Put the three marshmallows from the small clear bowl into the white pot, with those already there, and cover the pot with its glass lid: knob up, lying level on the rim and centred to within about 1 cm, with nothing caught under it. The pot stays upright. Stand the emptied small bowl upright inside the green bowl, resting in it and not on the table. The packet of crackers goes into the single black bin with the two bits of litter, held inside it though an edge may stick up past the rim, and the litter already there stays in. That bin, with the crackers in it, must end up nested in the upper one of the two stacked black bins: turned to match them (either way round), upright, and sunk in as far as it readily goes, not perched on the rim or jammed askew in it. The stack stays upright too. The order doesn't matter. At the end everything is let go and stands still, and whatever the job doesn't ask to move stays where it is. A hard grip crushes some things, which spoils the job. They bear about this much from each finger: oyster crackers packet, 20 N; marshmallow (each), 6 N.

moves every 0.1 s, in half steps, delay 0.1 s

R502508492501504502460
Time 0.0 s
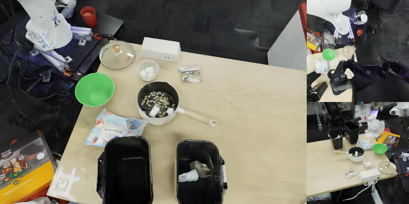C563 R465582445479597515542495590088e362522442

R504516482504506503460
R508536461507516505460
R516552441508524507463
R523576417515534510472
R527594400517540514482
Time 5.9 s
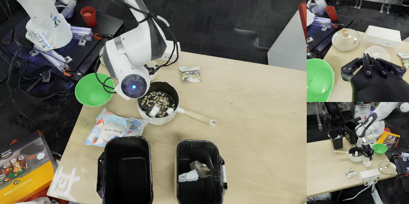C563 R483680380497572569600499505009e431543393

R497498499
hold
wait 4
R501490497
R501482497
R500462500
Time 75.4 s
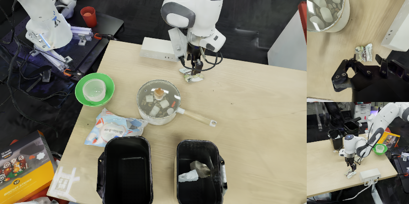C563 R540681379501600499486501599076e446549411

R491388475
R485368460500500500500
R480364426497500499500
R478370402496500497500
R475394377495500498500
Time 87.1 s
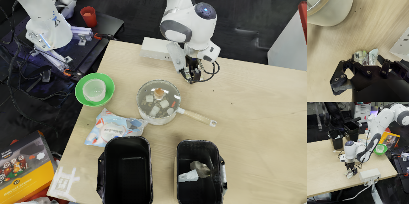C563 R539696379500600500474500597088e451558407

hold
hold
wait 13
R496498502500500500494
R496498502500500500494
hold
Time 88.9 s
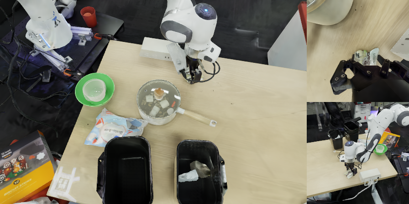C563 R540697379500600500474500597084e451558407

hold
hold
hold
hold
hold
hold
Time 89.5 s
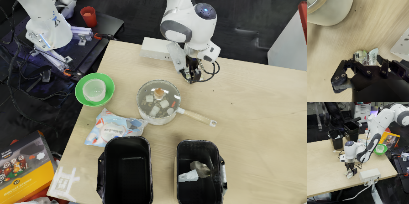C563 R539696379500600500474500597082e451558407

hold
R502502499500500500494
R502502499500500500494
R502502499500500500495
hold
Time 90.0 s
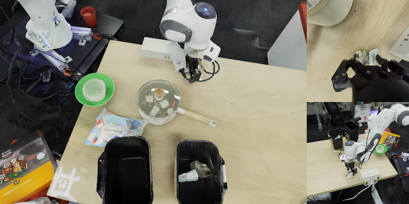C563 R539696379500600500474500597077e451557407

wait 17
R502500499
R502496499
R502494499
R502490499
R502488499
R502486499
R502482499
R502480499
R500480500
R500482500
R498482501
R498482501
R498482501
R496484500
R496486500
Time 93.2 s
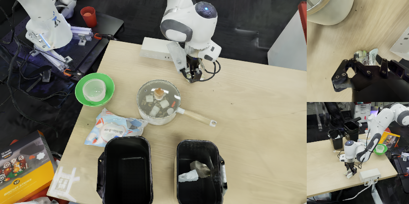C563 R540695379500600500474501597077e451557407

R494490501
R494494501
R494500501
R494502501
R495504503
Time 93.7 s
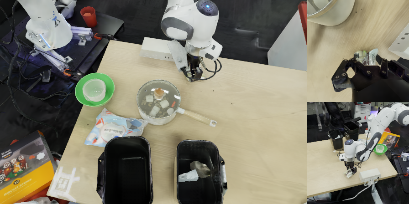C563 R540693379500600500474500597077e450556407

R496502502
hold
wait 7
R502496499
R502490499
R502472499
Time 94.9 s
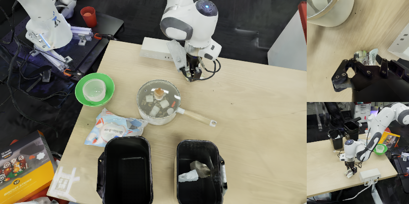C563 R539693379500600500474500597077e450556407

R500458500
R498440501
R495428503
R492436502
R490446503
